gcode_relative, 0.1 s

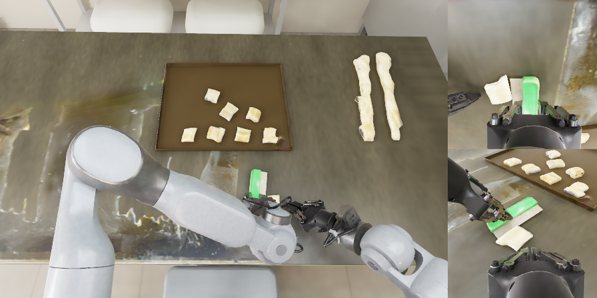R 392 -192 15, 51 49 -70, 70 -71 1, 7. L 419 -94 24, 56 -1 -83, 13 99 8, 30. Camera 143 9 843, 47 -1 -88, 0 -100 1

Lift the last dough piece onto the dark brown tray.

T1 G91 G1 X0.4 Y1.0 Z0.3 A0.0 B0.0 C0.0 S7.6
T2 G91 G1 X-0.2 Y-3.0 Z0.3 A0.0 B0.0 C0.0 S0.0
